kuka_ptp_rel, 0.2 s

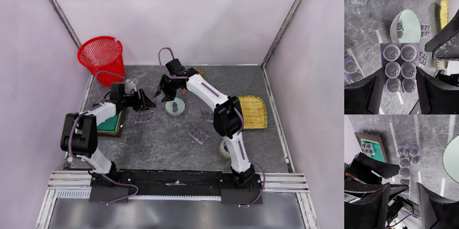R joints 35 127 118 -47 -20 55, 387 81 157, 22 59 -78, -15 -77 -63, 45. L joints -7 95 52 0 44 -27, 360 129 115, 43 -76 -49, -22 -61 76, 50. Camera -170 -23 956, 49 4 -87, 2 -100 -4

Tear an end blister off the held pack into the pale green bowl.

R: PTP_REL {A1 0.65, A2 0.38, A3 -3.60, A4 4.34, A5 0.38, A6 0.53}
R: GRIP(45.5)
L: GRIP(42.8)
